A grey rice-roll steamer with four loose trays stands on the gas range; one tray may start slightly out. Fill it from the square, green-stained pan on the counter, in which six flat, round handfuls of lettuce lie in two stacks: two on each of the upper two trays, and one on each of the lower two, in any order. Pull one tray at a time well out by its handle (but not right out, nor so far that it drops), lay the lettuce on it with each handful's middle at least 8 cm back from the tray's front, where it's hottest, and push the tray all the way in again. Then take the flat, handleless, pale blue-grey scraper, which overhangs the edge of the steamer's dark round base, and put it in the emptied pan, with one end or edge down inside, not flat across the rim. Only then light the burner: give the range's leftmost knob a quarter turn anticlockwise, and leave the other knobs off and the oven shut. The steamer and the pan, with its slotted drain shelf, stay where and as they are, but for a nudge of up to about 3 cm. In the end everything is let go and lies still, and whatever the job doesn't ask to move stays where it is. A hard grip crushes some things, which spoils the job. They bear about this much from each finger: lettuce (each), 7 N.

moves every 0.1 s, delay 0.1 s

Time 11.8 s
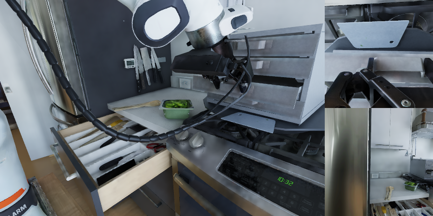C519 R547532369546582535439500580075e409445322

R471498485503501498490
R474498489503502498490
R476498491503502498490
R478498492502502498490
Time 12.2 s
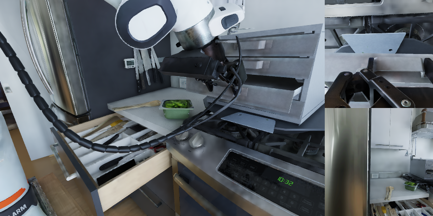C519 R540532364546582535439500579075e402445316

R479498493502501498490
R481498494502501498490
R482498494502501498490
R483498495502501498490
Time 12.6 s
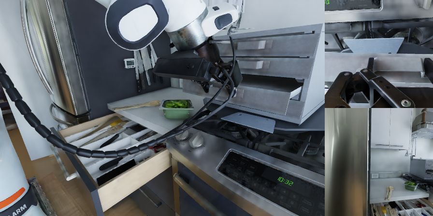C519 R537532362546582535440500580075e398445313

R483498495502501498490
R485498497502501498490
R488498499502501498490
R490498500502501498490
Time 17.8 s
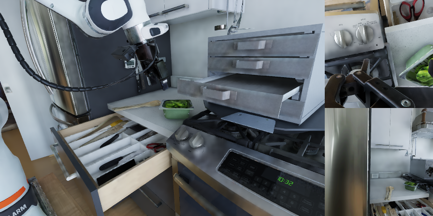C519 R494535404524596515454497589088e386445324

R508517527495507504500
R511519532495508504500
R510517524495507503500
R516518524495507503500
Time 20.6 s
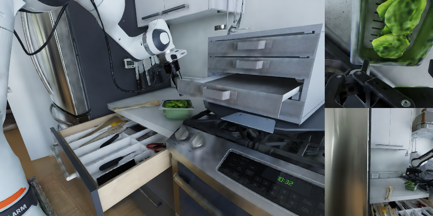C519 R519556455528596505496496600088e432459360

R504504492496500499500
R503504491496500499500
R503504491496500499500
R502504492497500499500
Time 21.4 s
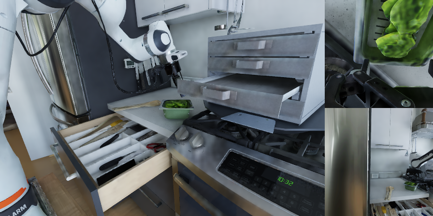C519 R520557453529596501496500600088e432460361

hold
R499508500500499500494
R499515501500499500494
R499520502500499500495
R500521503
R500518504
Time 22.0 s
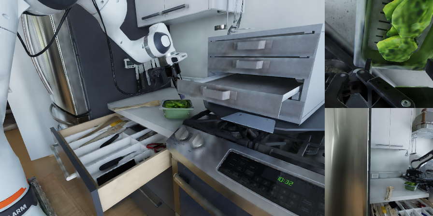C519 R520561453529596500496501600082e433461362

R501515505
R501512505
R501511504
R501511504502498499500
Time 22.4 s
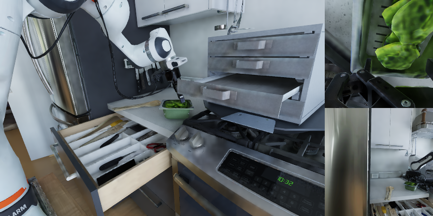C519 R520565453528596499496502600082e435463363

R501510504502498499500
R500507503
R500505503
R500502503
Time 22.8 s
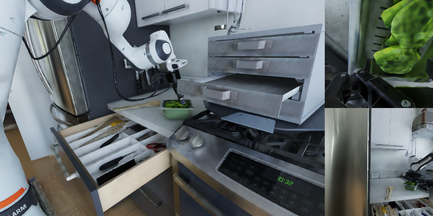C519 R520567454529596499495502600082e435463364

R500502502
R500501502
R500501502
hold
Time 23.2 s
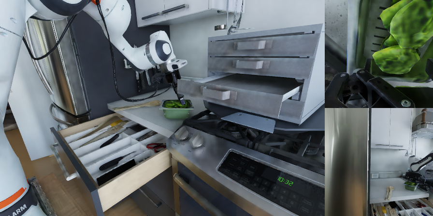C519 R520567454529596501495501600082e435463364

hold
hold
hold
R500499499
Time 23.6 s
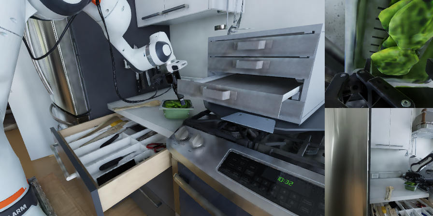C519 R520568455529596502494500600082e435463364

R500498499
R500498499
R500498499
R500498499
R500499499
R499499499
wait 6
R500500499500500501468
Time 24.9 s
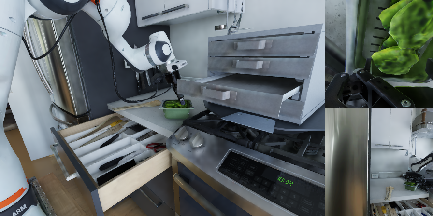C519 R520567455529596502494500600082e435463364

R500500499500500501468
R500500500500500501471
R500500500500500501480
R499499500500500501490
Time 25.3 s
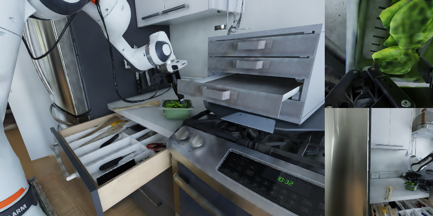C519 R520567454529596502494500600051e435463364

hold
R499476500
R499452500
R499454501
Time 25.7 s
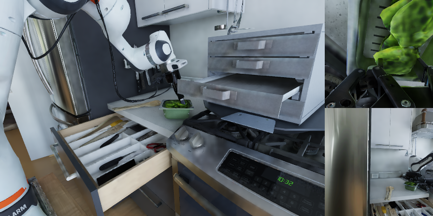C519 R520564454529596502494500600050e434462363

R499465502
R498485502
R499499503
R500505503
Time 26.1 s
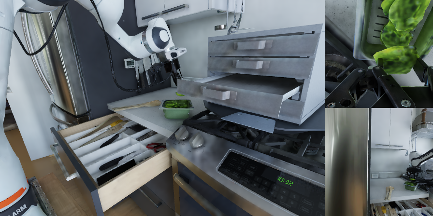C519 R520554454530595502494500600050e431459361

R501505503
R501504504
R502503504
R502501504
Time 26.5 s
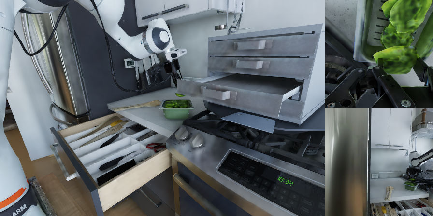C519 R519555454529596501494500600050e431460361

R502499503
R502499502
R501499501
hold
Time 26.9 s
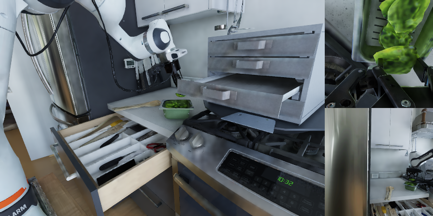C519 R520555454529596502494500600050e432460361

hold
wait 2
R495482484500497499500
R491464469500495498500
R486447453500493498500
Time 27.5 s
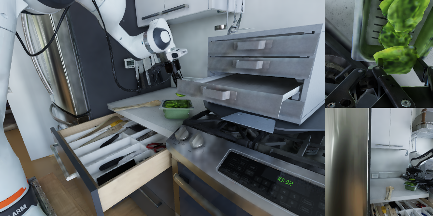C519 R521553454528596503492500600050e430458359

R479437441500492497500
R478452450500494497500
R478456446500494497500
R480459443500492497500
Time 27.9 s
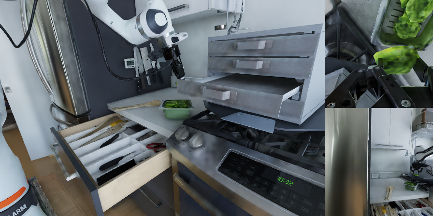C519 R519537443530595505486499599050e422452351

R489459433500491497500
R497456425500490497500
R504464428500491497500
R508474436500492497500
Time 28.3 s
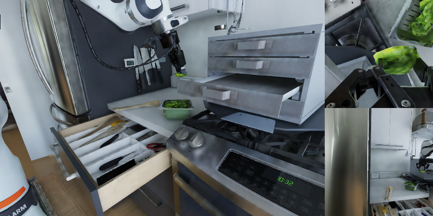C519 R519525428531595509476499597050e412447342

R510483444500493497500
R506492460500495498500
R511497463501495498500
R517499464502495498500
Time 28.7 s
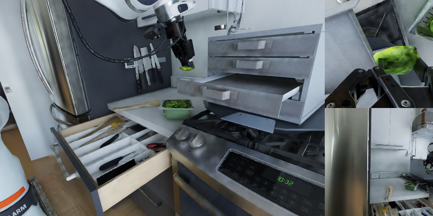C519 R523518413532594510469500595050e406445336

R523499460502495497500
R521498467502496497500
R523502469502496496500
R526507471502495496500
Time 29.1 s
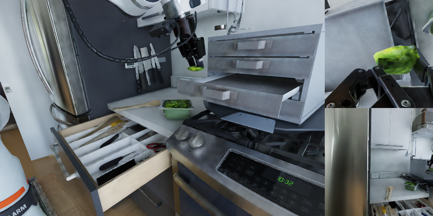C519 R530518403531594512464500593050e407445334

R529511471502495496500
R527511475502496497500
R524517482502498497500
R520519489501499498500
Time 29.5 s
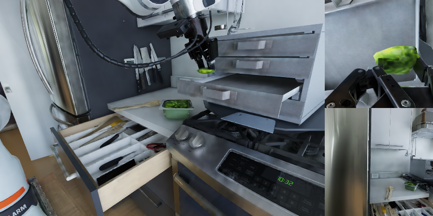C519 R537520395532594514459500591050e409445334

R517520493
R515518494
R513515494502500497500
R512511494502500497500
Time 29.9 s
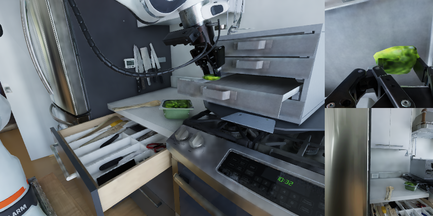C519 R541526393531594515458500591050e413446335

R510509494502501497500
R509509494501501497500
R509509494
R508509494
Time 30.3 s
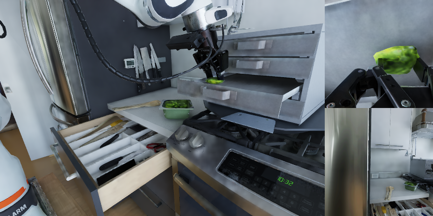C519 R543528393532594515458499591050e414446336

R507507494
R506505494
R504502495
R504501495
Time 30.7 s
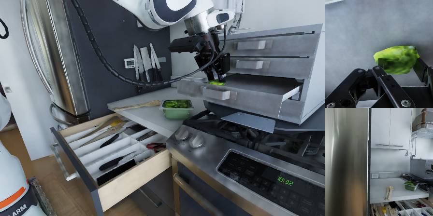C519 R544530392532594515458500591050e416447336

R503501496
R503501496
R502501496
R500501497
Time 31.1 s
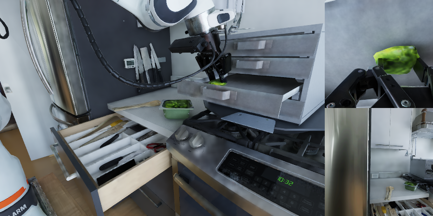C519 R545530392533593515458500591050e416447336

R498500499
R497499500
R497499500
R497499500
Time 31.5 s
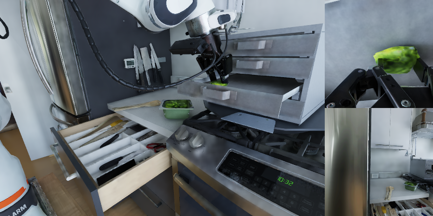C519 R546531391534593516459500591050e416447336

R497499500
R497499500
R498499500
hold
hold
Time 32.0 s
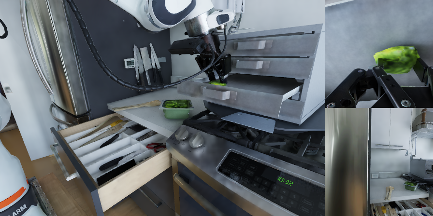C519 R545531391534593516458500591050e415447336

hold
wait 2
R500500500500500500538
R500500500500500501538
R498478493500497501536
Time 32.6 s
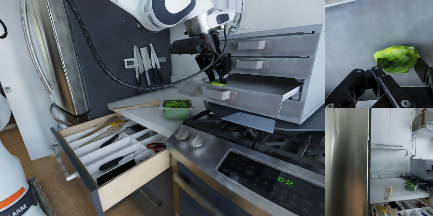C519 R545530391534593516458500591057e415446335

R495457485500494500526
R489457473500492501518
R482466463500493501509
R477480458499493501500
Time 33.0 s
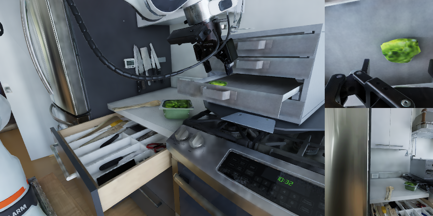C519 R543520385534592519453499588088e410445332

R480494467499495501500
R478501466499495501500
R476503464499495501500
R474503459499494502500
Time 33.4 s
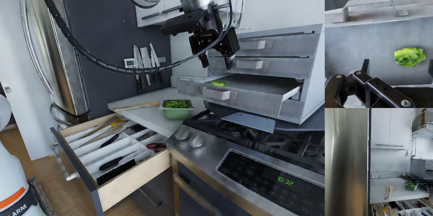C519 R539518376533592520449500586088e404444328

R478501466500496501500
R477501465500495501500
R475503464500495501500
R473506459499494501500
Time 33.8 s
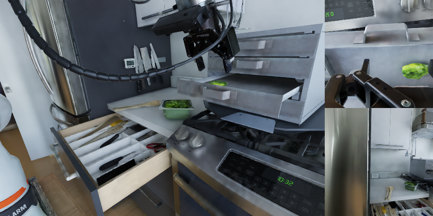C519 R533519364531592522444500583088e396444322

R478505467499495501500
R482517478500497501500
R485529487
R488541492
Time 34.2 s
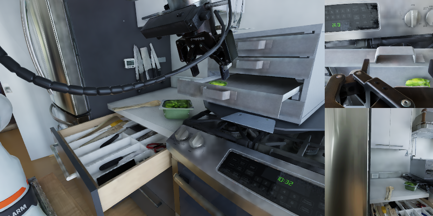C519 R527523356529593523441499581088e391445319

R494533494
R503522501
R512511508
R520504512
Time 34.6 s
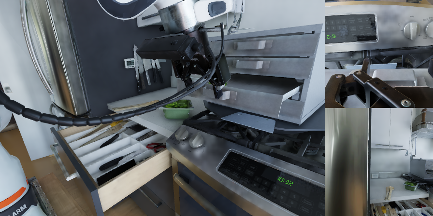C519 R524531355528593523441498580088e392445319

R524502514
R527501514
R528500513
R529499513
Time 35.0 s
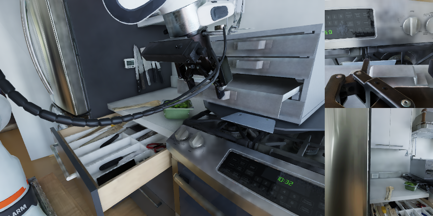C519 R527532359529593524440498580088e394445320

R529499513
R535499518
R541500523
R548500528501501495500
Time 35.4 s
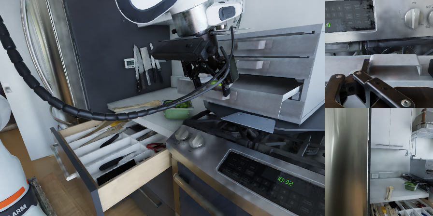C519 R533532363529593524440498580088e401444323

R553500532504501491500
R550501531506500490500
R550501530507500489500
R550500530507500488500
